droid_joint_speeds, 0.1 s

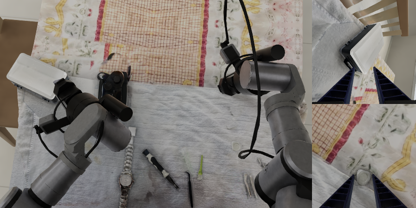R joints -71 -25 58 -21 -84 51 -121, 565 -192 13, 32 22 -92, 57 -82 0, 40. L joints -29 18 -27 -91 -28 94 -75, 469 301 85, 45 65 -61, 49 39 78, 42. Camera 147 -8 1104, 29 3 -96, 10 -100 0

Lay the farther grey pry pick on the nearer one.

[0.01, -0.01, -0.02, -0.03, 0.03, 0.01, 0.01, 0.62, 0.00, 0.00, 0.00, 0.00, 0.00, 0.00, 0.00, 0.59]
